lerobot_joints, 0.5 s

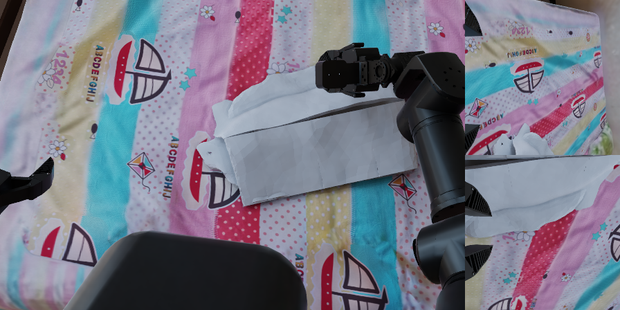R joints -53 -21 39 -41 34 -17 50, 664 -177 159, 44 43 -79, 83 14 54, 34. L joints 23 15 31 -153 4 70 -41, 376 338 291, 80 -21 -56, -27 -96 -2, 94. Camera 48 -34 1083, 40 4 -91, 9 -100 0
{"right_j1.pos": -52.9, "right_j2.pos": -21.2, "right_j3.pos": 39.0, "right_j4.pos": -40.8, "right_j5.pos": 33.8, "right_j6.pos": -17.2, "right_j7.pos": 49.9, "right_grip.pos": 36, "left_j1.pos": 23.1, "left_j2.pos": 15.2, "left_j3.pos": 30.8, "left_j4.pos": -152.7, "left_j5.pos": 3.7, "left_j6.pos": 69.9, "left_j7.pos": -40.6, "left_grip.pos": 100}

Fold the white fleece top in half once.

{"right_j1.pos": -45.0, "right_j2.pos": -34.7, "right_j3.pos": 31.7, "right_j4.pos": -62.6, "right_j5.pos": 27.8, "right_j6.pos": -13.6, "right_j7.pos": 60.2, "right_grip.pos": 71, "left_j1.pos": 23.1, "left_j2.pos": 15.2, "left_j3.pos": 30.8, "left_j4.pos": -152.7, "left_j5.pos": 3.7, "left_j6.pos": 69.9, "left_j7.pos": -40.6, "left_grip.pos": 100}
